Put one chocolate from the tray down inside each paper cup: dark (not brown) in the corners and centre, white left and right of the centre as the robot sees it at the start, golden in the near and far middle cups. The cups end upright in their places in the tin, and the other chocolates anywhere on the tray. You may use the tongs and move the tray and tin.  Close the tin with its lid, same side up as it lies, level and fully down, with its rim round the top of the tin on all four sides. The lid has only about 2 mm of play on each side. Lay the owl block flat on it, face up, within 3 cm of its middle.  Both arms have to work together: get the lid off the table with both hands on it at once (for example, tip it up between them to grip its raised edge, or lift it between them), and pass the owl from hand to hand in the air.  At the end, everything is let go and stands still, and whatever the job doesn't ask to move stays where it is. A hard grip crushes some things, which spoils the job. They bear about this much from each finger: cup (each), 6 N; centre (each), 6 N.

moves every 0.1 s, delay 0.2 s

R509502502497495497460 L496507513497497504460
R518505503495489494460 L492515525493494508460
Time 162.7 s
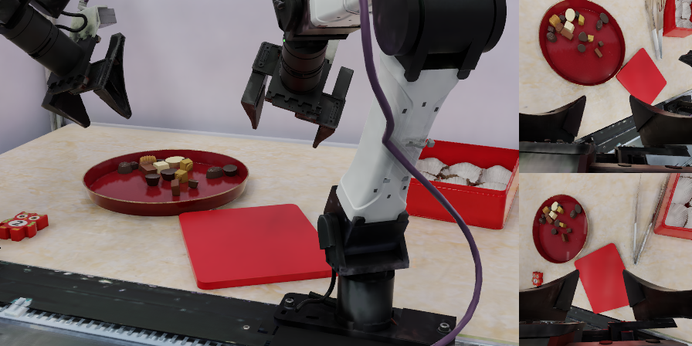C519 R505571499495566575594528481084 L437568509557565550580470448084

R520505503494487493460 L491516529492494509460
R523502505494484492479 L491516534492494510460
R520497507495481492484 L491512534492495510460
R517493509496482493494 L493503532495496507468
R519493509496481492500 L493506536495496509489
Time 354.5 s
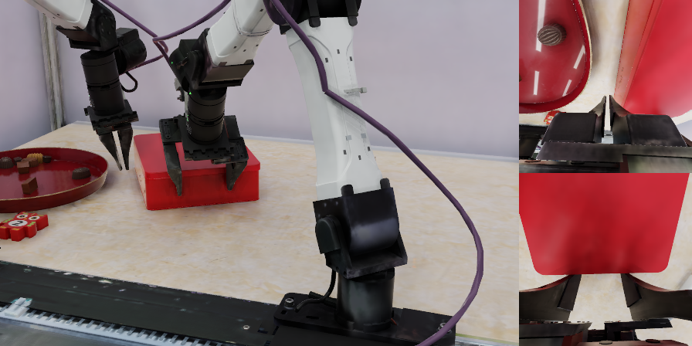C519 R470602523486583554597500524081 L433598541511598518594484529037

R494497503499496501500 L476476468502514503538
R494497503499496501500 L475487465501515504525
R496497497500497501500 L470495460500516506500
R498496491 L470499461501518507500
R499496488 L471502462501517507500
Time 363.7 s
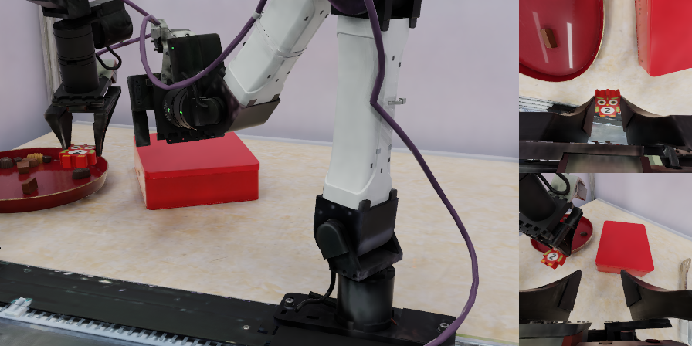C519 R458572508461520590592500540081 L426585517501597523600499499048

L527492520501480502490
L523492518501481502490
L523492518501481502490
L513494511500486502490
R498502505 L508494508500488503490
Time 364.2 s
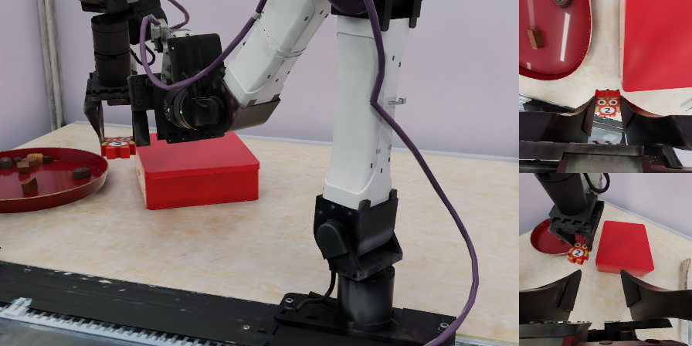C519 R458572508461520590592500540081 L439584527497597524598498520048

R496504510 L505493506500489503490
R495505513 L507492508500490503490
R497503513 L507494507500491503490
R498499511 L504494505500493503490
R500495512502501502500 L501494503500494503490
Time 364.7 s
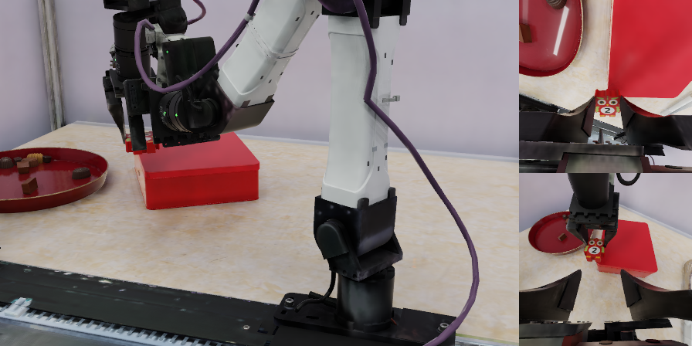C519 R455576509460523589591499541080 L445584531494597523594498533048

R501494513502502502500 L501494502500494503490
R501495514502502502500 L501493503500494503490
R501497513502502502500 L502494504500495503490
R503498510 L499495502500496503490
R504496508502501502500 L496495500500498503490
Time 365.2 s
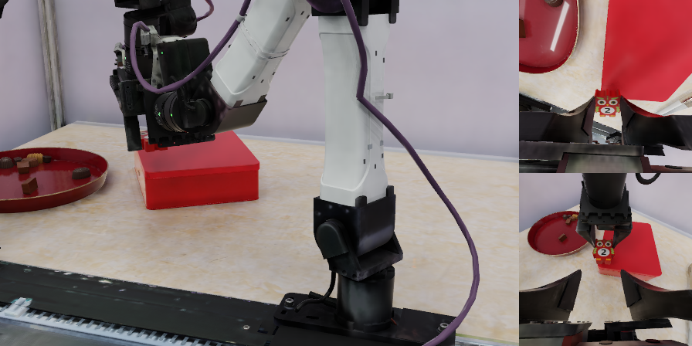C519 R453576512460523589591500541080 L448583533493597523592498539048

R504493506503501502500 L494495498500498503490
R504492506503501502500 L494494498500499503490
R504492506503502502500 L494494498500499503490
R505493506503502502500 L495494499
R504494505502502502500 L496495499
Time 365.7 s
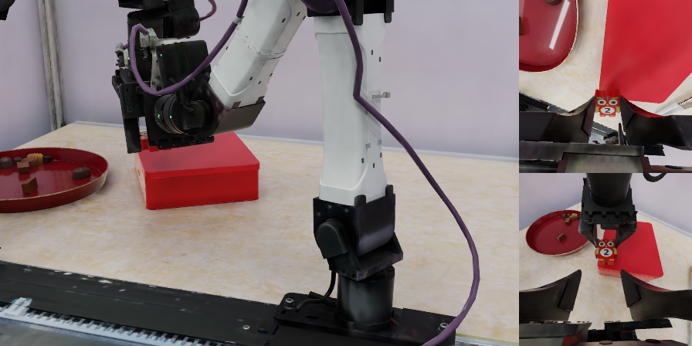C519 R453576513460522589591500541080 L448583533491597522592499540048

R503496504 L497497499
R501498501 L497499499
hold
hold
hold
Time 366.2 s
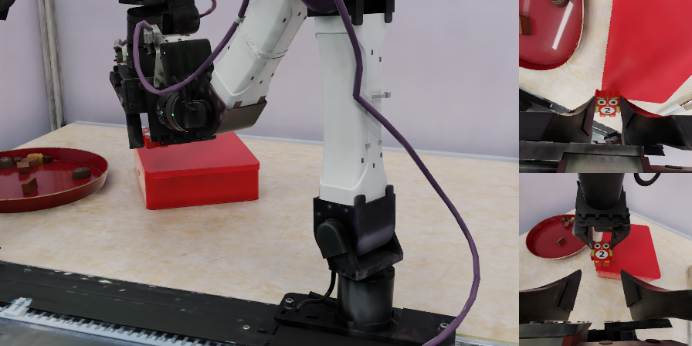C519 R454575514461520590592501540080 L447582533489597522592501540048

hold
R496504509
R493507518
R493508518
R494510518
R494508514
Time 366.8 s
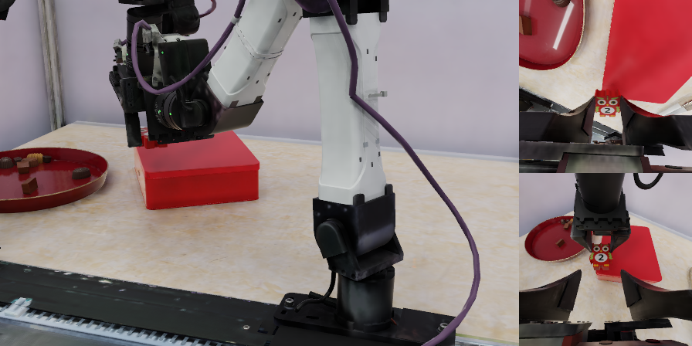C519 R453576518462520590592501539080 L446582533489597522592501540048

R493504514
R494504513
R495505510
R495504509
R496504509
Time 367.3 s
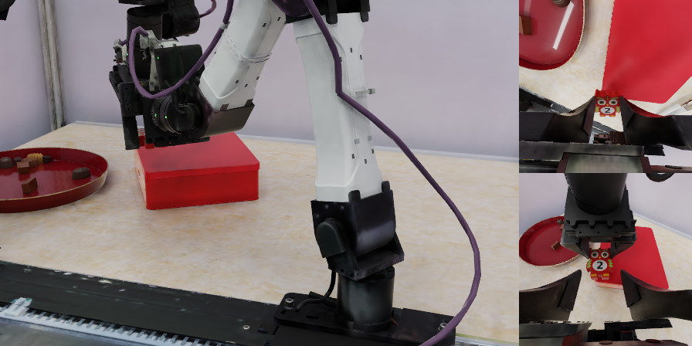C519 R451578523462520590592501539080 L447582533489597522592501540048

R496505508
R496505509
R497505506
R498504504
R499502502
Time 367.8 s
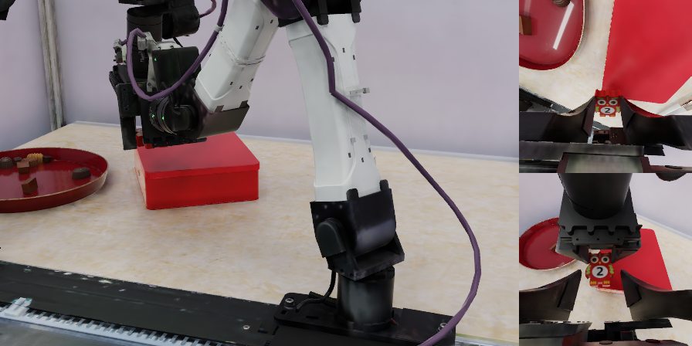C519 R449580526462520590592501539080 L447582533489597522592501540048

hold
hold
R500502501
R500502501
R500502500500499499460
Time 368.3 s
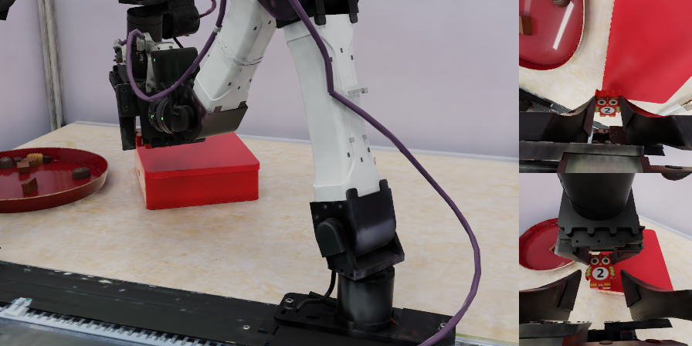C519 R449580526462520590592501539080 L447582533489597522592501540048

R500501500500499500460
R500500500500500500460
R500500500500500500474
R500500500500500500474
R500500500500500500474
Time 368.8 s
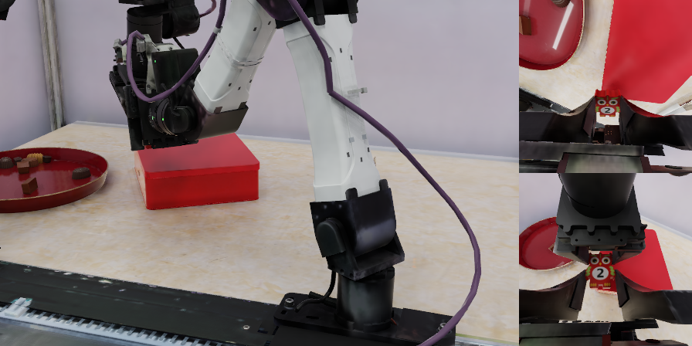C519 R449580526461521590592500540056 L447582533489597522591501540048

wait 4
L500500500500500500529
L500500500500500500529
L500500500500500500526
hold
hold
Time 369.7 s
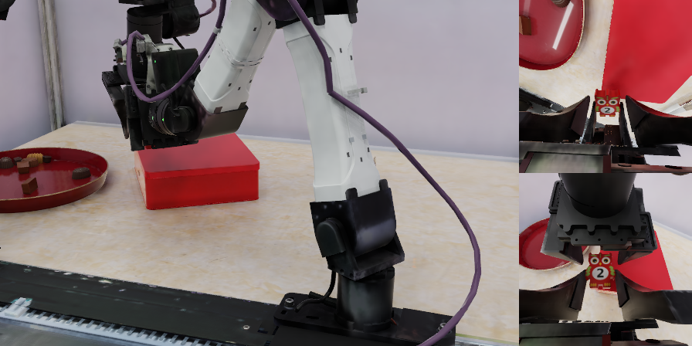C519 R449580526461521590592500540056 L447582533489597522591501540075

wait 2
L496488505
L493476511
L479475505
L463483496
L453494486496501504500
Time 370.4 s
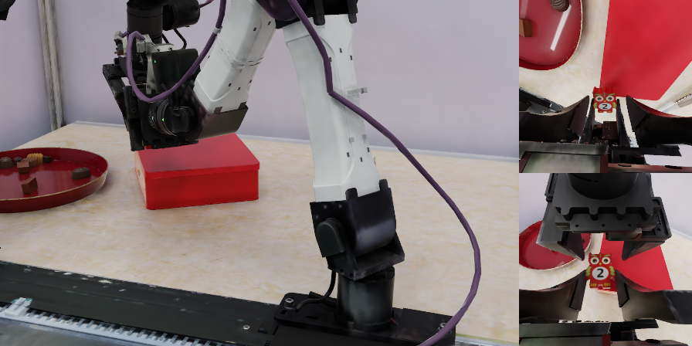C519 R449580526461521590592500540056 L446576536492596525591497541075

R506500512 L450492480498502502500
R513502524 L453490480
R517503533 L455493479
R519505535 L457495482
R516505533 L458497484
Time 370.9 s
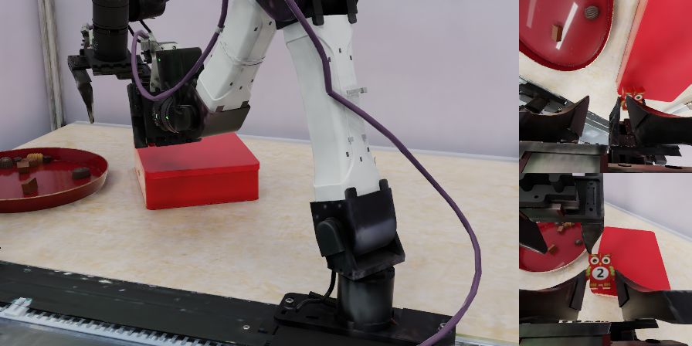C519 R452580533463520591593501538056 L429574530488597522591502542075

R512505530499497499490 L459499484
R512508531499496499490 L458499483
R513512531498497499490 L458499482499503499500
R513515529498497499490 L459500481499503499500
R508518520497497499490 L473501487499503499500
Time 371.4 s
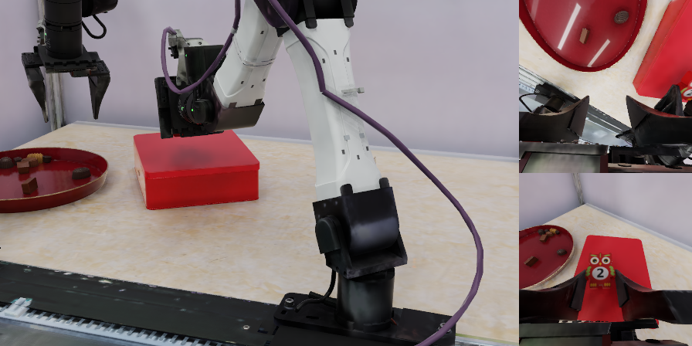C519 R460580548463518591593501537056 L413573524488597523590501543075

R503519512497496499490 L486502491499504499500
R498519504498496499490 L497504495498504499500
R497519501498497499490 L500506495498503500500
R497517500 L499506495498502500500
R498514500 L499506496
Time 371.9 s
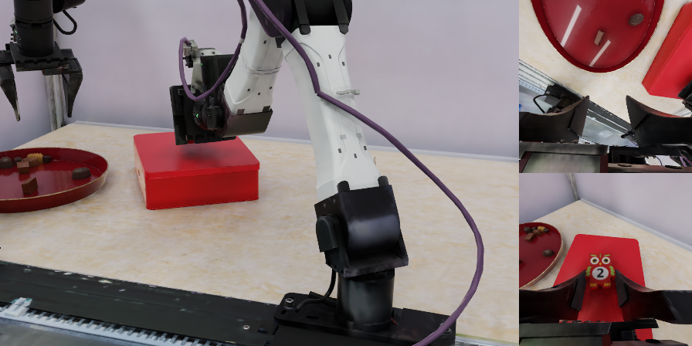C519 R463588553462521590592501538056 L406571522489597524591500541075

R499508501 L500504496
R499504500 L501501498
R499504499 L501500500
R500504499
R500504499
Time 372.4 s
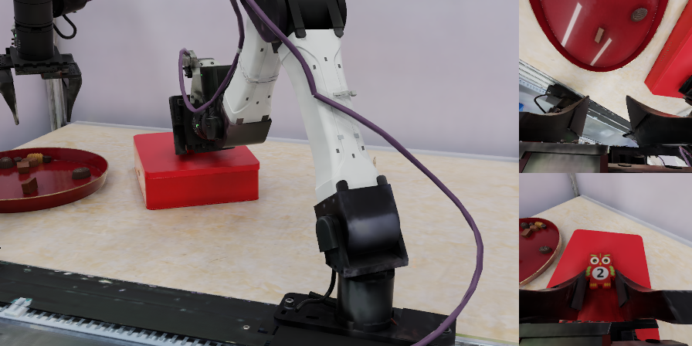C519 R463590554462520590592501539056 L406573521489597522592501540075

R500504498
R500504498500499500526
R500504498500499500526
R500504498500500499524
R501504498
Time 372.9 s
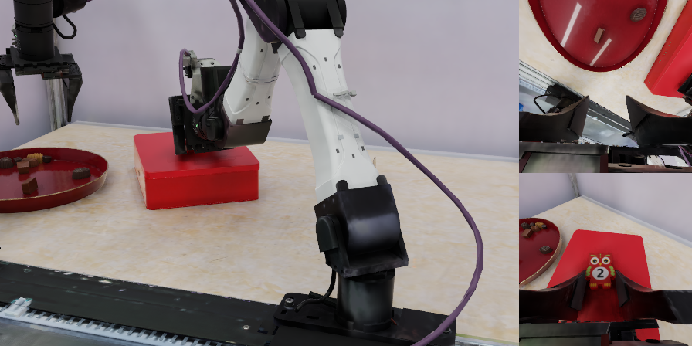C519 R462590554461520590592501539078 L406573521489597522592501540075

R501504498
R501504498
R501504498
R505498487
R509492476
R513487467
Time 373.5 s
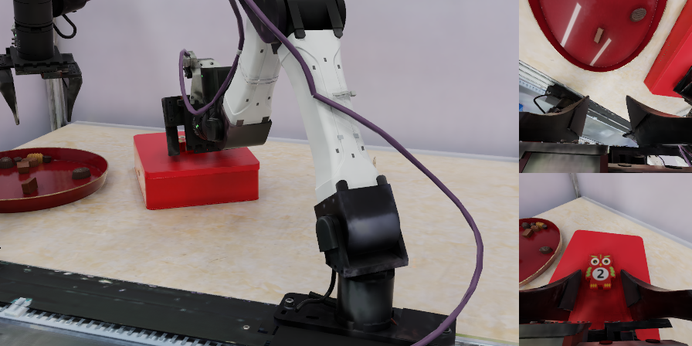C519 R463590554461519590592501540080 L406573521489597522592501540075

R516481463
R516474463
R515468465
R513465469
R509471479
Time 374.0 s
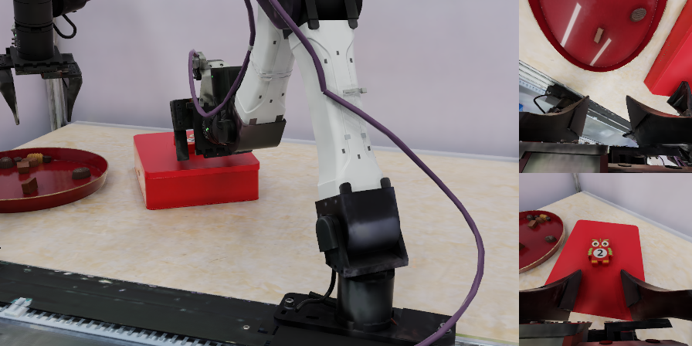C519 R469588540461522589592501540080 L406573521489597522592501540075

R507478482
R506485483
R507489481
R506485483
R505484486
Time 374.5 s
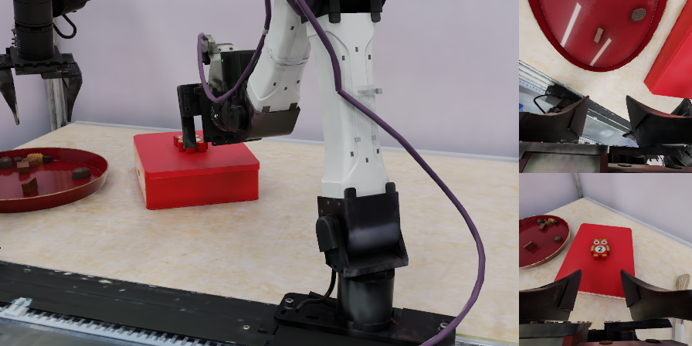C519 R472581534461521590592501540080 L406573521489597522592501540075

R504486488
R503488488
R503490488
R503489488
R502489489
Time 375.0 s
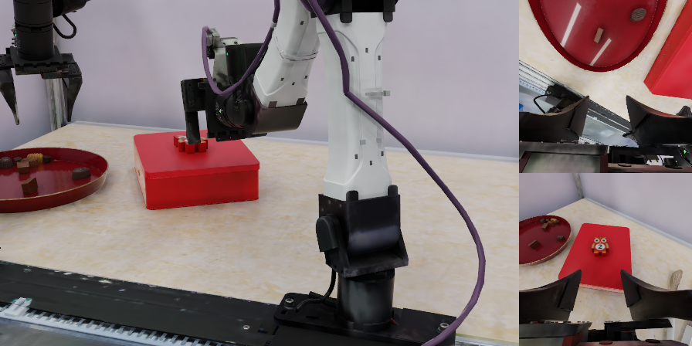C519 R474578530461520590592501540080 L406573521489597522592501540075

R501491492
R500492494
R500494495
R499495495
R500494495
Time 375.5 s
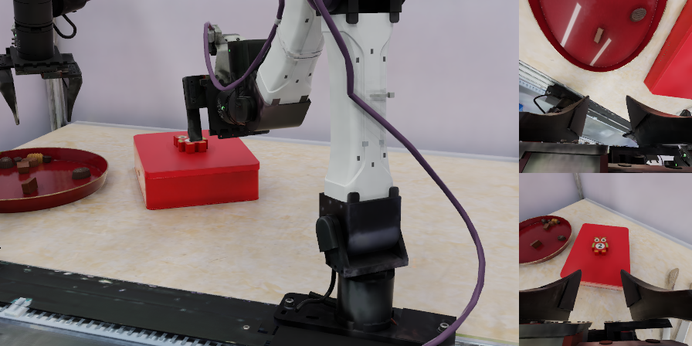C519 R475577529461520590592501540080 L406573521489597522592501540075

R500494496
R500496497
hold
R500502499
R500503500
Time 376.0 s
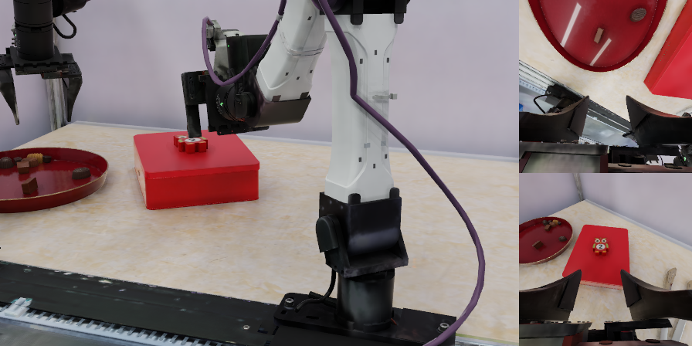C519 R474575528462520590592500539080 L406573521489597522592501540075

hold
hold
hold
hold
hold
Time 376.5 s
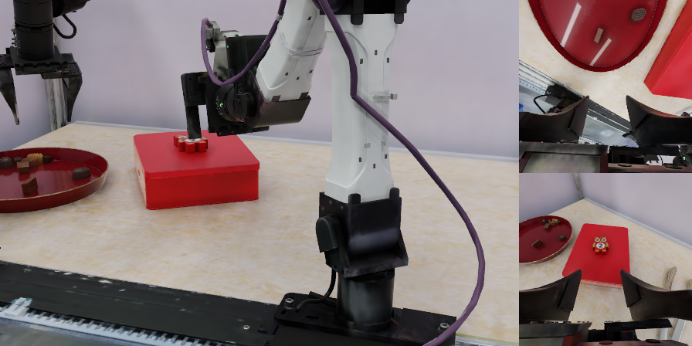C519 R475575527462520590592500539080 L406573521489597522592501540075

hold
hold
hold
hold
hold
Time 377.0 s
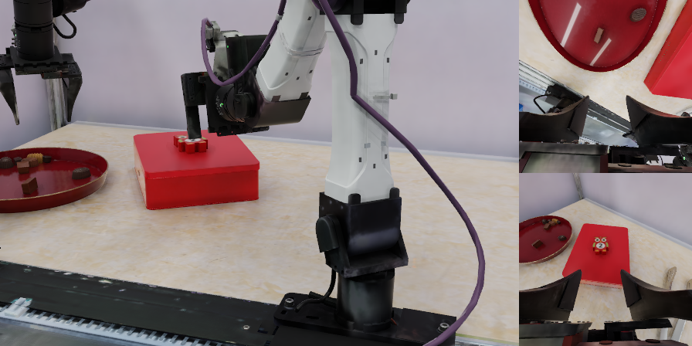C519 R475575527462520590592500539080 L406573521489597522592501540075

hold
hold
hold
hold
hold
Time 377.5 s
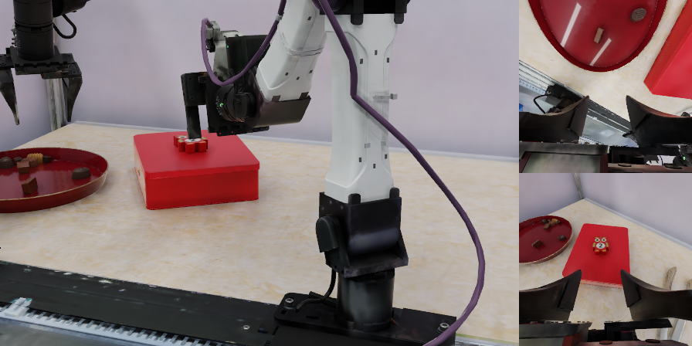C519 R475575527462520590592500539080 L406573521489597522592501540075

done
